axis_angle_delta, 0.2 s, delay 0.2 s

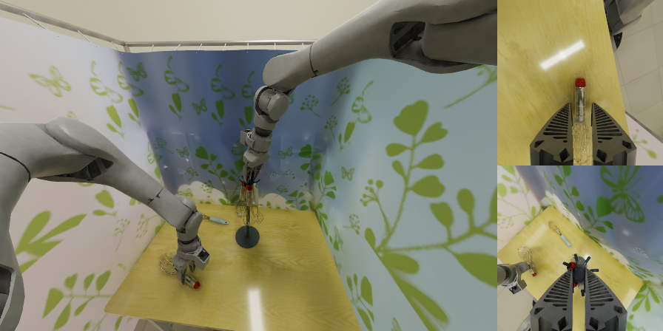R 555 16 412, 22 16 -96, 59 -81 0, 26. L 336 290 50, -10 18 -98, -90 41 17, 46. Base. Camera 48 23 775, 87 0 -50, 0 -100 0

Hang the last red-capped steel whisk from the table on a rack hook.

right position: 0.0 0.0 0.0; gripper: 2.0
left position: -0.4 0.5 -1.7; rotation: 0.65 0.65 0.41 0.3; gripper: 4.5
base: 0.0 0.0 0.0
